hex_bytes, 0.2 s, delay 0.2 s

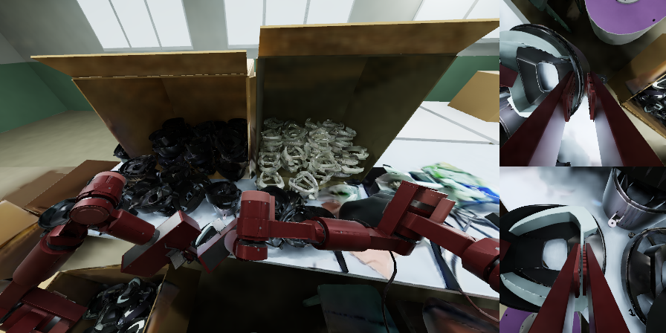R -110 497 205, -36 82 43, 74 -3 67, 1. L -195 504 143, 32 95 3, -75 28 -60, 12. Base. Camera 1306, -1 67 74, 100 2 0

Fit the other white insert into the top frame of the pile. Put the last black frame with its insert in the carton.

8007FF80E80180E80CFFF800800800800800800FFF800800800
